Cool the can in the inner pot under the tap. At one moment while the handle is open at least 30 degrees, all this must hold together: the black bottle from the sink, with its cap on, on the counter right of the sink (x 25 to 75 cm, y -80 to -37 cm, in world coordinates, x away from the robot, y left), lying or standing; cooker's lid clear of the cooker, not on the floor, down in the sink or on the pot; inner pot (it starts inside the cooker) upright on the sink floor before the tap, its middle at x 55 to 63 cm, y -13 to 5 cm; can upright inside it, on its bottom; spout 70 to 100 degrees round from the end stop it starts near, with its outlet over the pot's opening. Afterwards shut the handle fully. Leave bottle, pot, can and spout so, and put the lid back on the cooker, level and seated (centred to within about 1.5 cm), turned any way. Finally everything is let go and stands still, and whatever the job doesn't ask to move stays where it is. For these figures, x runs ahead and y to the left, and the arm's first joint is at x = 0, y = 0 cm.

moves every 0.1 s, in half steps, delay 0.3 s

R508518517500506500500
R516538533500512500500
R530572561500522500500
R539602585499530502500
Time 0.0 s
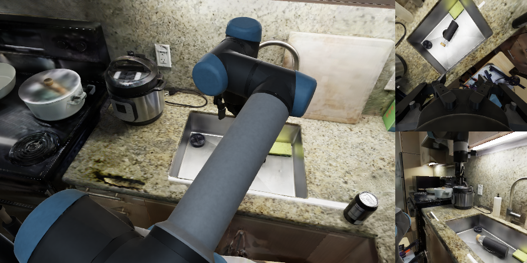C546 R525638386500600500561500421085

R548628604499536502500
R555646618499540502500
R558656626497542501500
R559662629497544501500
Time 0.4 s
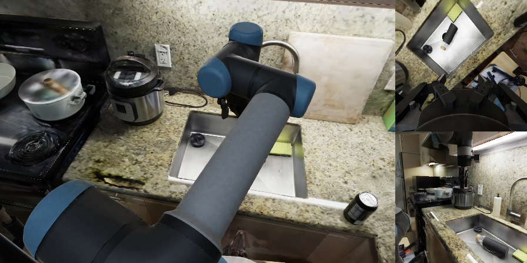C546 R528644393501600501554500416085

R558666631497546501500
R558666631497546501500
R556672625499544502500
R555676623499542502500
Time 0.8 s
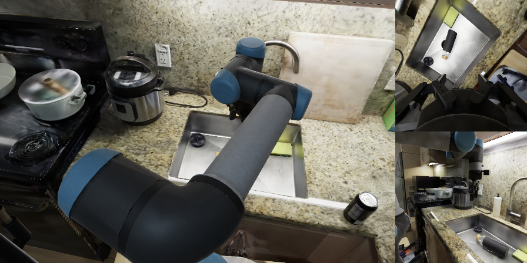C546 R536661408501600501539500408085

R552682615499538502500
R548686609499534502500
R544692598499528502500
R539696589499522502500
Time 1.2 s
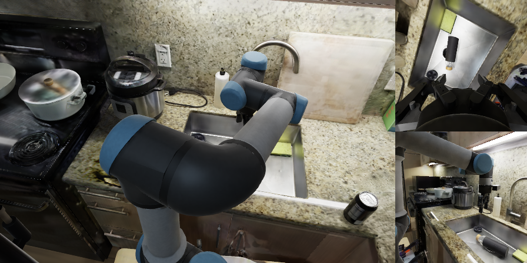C546 R542678422501600501523500403085

R532696575499516502500
R528694565499512502500
R519670550497508501500
R514646537
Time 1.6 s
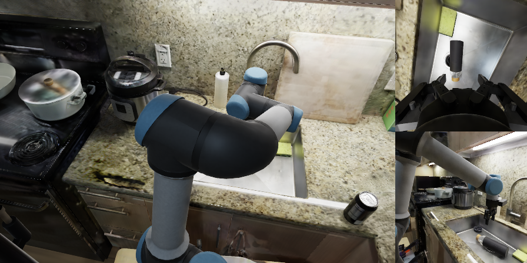C546 R549703436500600500509500400085

R507602523
R502566514
R499538506
R498522504
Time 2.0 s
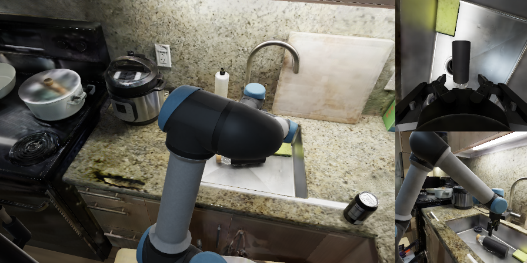C546 R552723443500600500505500400085

R497512501
R496508498
R496506498
R498504499
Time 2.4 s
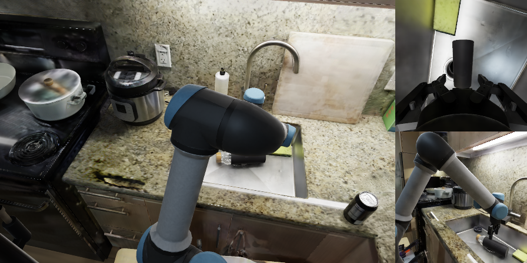C546 R553728444500600500504500400085

hold
hold
hold
hold
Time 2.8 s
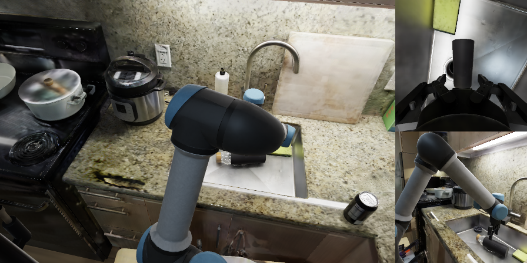C546 R553729444500600499504499400085

hold
R497524497
R495552491
R495580491
R494600493
R496598494
R497590497
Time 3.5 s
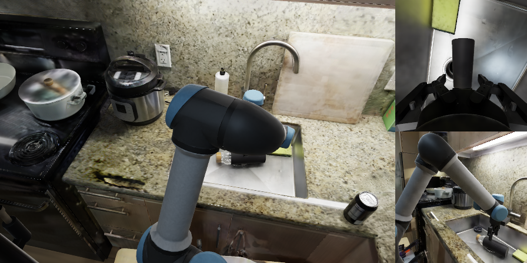C546 R553731444500600499504499400085

R497564497
R497542497
R497524497
R497512497
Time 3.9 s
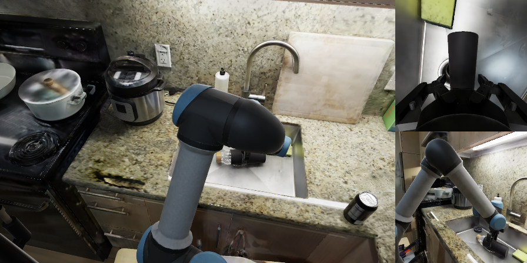C546 R552743443500600500504500400085

R499506497500500500460
R499504497500500500460
R499502497500500500460
hold
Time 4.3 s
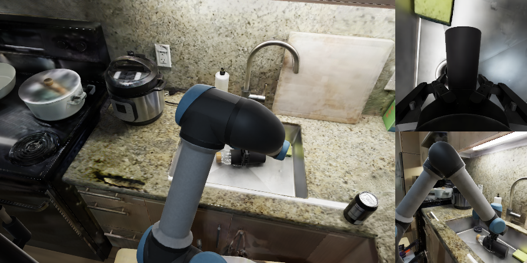C546 R552746443500600500504500400085

R500498500500500500460
R501498498500500500460
R501498498500500500460
R501498498500500500460
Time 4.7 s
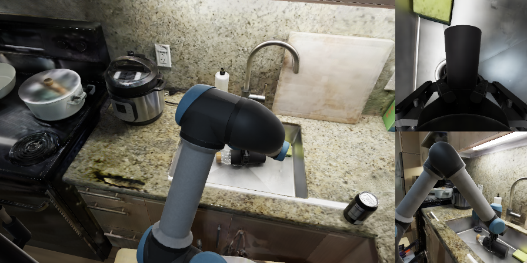C546 R552747443500600500504500400069

R501498498
R501498498
R501498498
hold
R501498498
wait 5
R502470495
R505442493
R510392487
R516348483
R521312481
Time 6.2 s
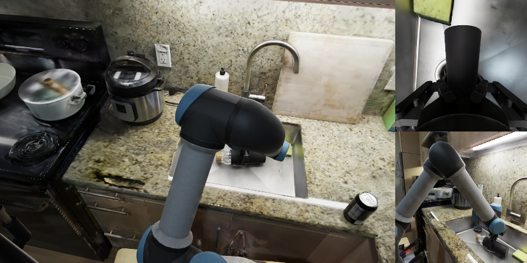C546 R552746443500600500504500400069

R526286481
R540276478
R553270475
R589288467
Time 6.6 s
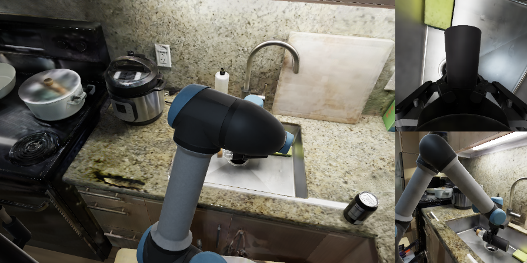C546 R553732441499600499504499400069

R620306461
R657348456
R685386453
R705424451
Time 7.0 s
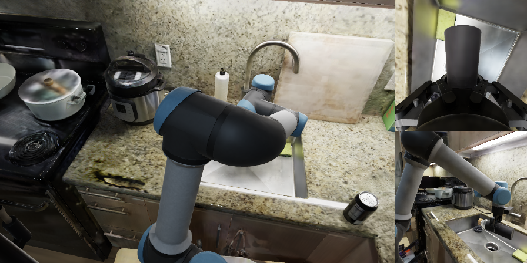C546 R558707438499600499504499400069

R717450449
R724468448
R729480448
R730486449
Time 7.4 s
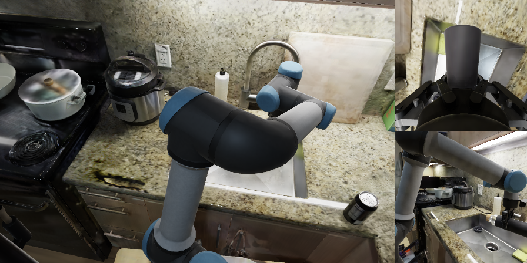C546 R575694433499600499504499400069

R730488449
R730490449
R730490449
R731492447
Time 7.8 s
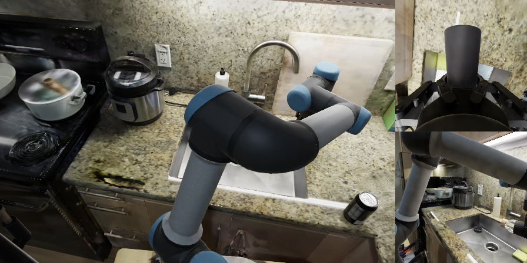C546 R602691428499600499504499400069

R731494447
R714518450
R696542453
R647566464
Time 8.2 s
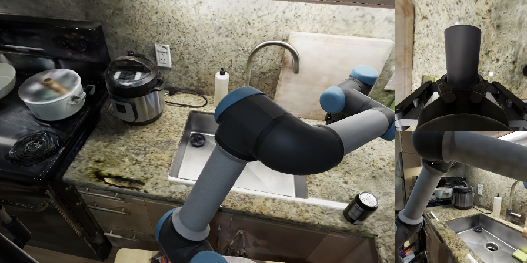C546 R632691421499600499504499400069

R601584475
R562578484
R535568489
R520544494
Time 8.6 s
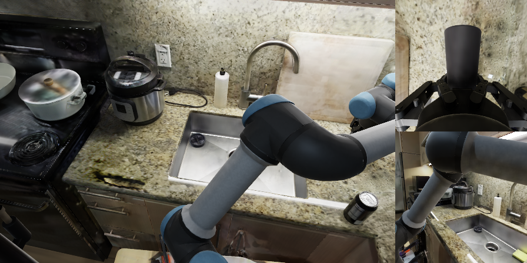C546 R655696416499600499504500400069

R511526494
R509512495
R506504496
R506498496500500500516
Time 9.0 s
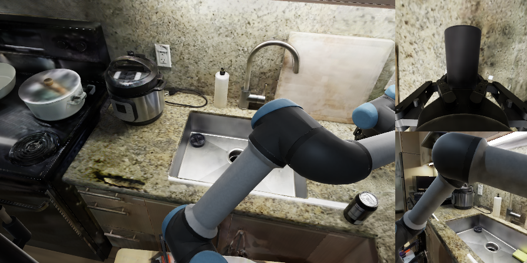C546 R660705415499600500504500400069

R504498495500500500516
R504498495500500500516
R504498495500502500516
R504498495500502500512
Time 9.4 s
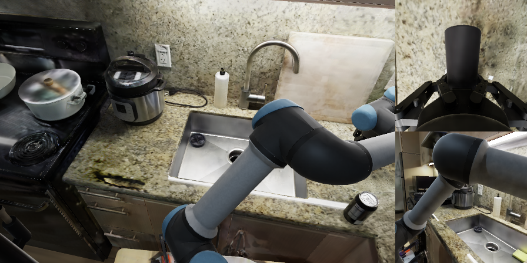C546 R660706415500600500504500400069

R503498497
hold
hold
hold
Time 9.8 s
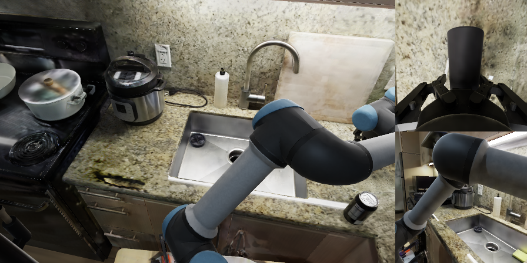C546 R661706415500600500504500400085

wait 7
R499472502
R499444502
R495396502500498500500
R493354501501496498500
R460330502507480494500
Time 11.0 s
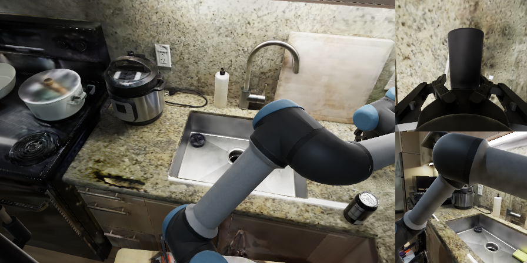C546 R661706415499600500504500400085

R428318505511464490500
R380340508518440484500
R343366509521422481500
R313394512526408476500
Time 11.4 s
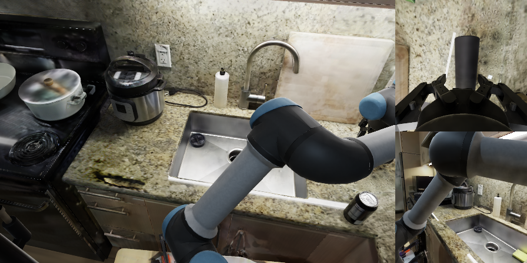C546 R660692414500600500506500400085

R298412511528400475500
R287424513529396474500
R282428513529394474500
R281432515531392474500
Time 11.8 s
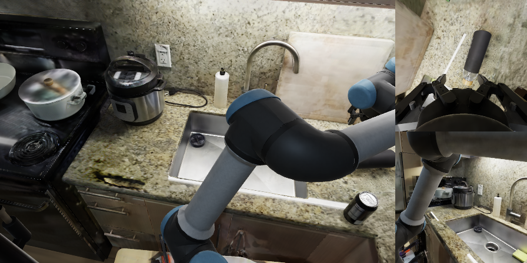C546 R644675416505599509535507406085

R281434517530392476500
R280436523531392479500
R278436527531394479500
R280438534531396483500
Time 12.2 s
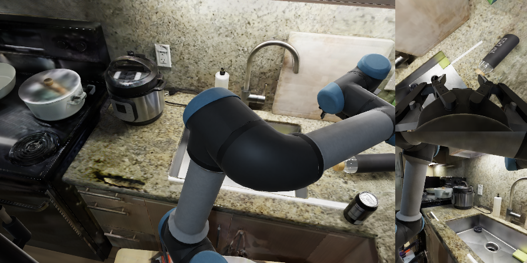C546 R619666417508597525572512431085

R279438540532396486500
R278440546531398490500
R279442551530398491500
R281442556530400496500
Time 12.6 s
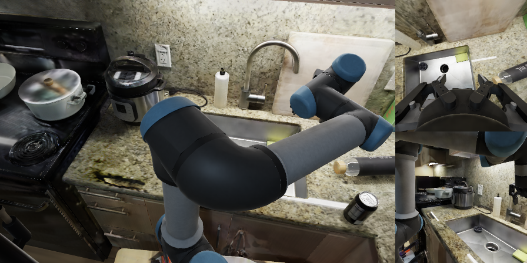C546 R593658420501592539595511471085

R283444561529400500500
R284444568527402503500
R286444574526402505500
R290444580525404509500
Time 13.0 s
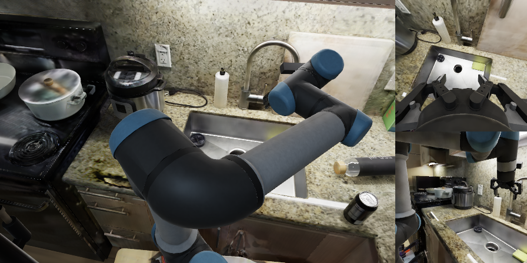C546 R567651427486587548599509514085

R292446585524406511500
R296448591521408512500
R297450594520408513500
R297454598518412514500
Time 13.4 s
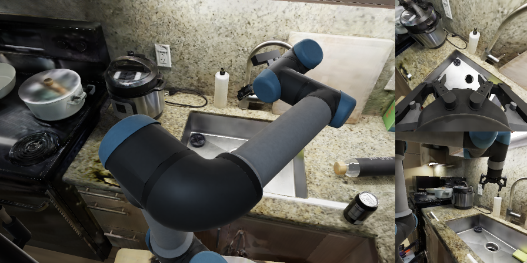C546 R542645436464581546585507553085

R299456599518416514500
R298460601515424515500
R298464601514430513500
R299470604510440511500
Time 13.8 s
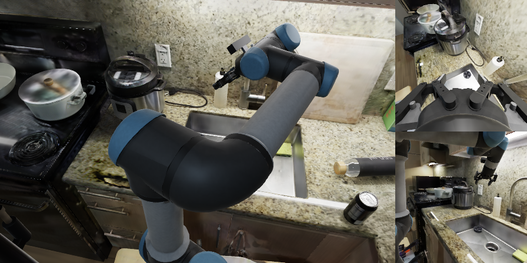C546 R518639447444575535558505581085

R298476605509448509500
R298482605508458508500
R300488606506466507500
R305492604505474504500
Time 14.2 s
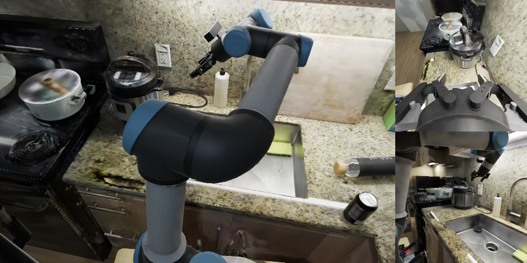C546 R494634460432570521532503595085

R311496602503482503500
R337500587503488503500
R362500575502494501500
R404502549
